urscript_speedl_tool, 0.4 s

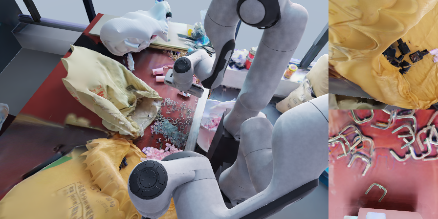R 101 936 722, 10 96 28, -90 -4 44, 11. L -27 690 118, 0 100 1, 19 -1 98, 78. Camera 1002, 0 84 54, 100 0 0

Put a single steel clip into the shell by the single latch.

speedl(in_tool([0.026, 0.010, -0.002, -0.17, -0.12, -0.44]), a=5) # right
rq_move(215) # right
speedl(in_tool([0.000, 0.000, 0.000, 0.00, 0.00, 0.00]), a=5) # left
rq_move(0) # left
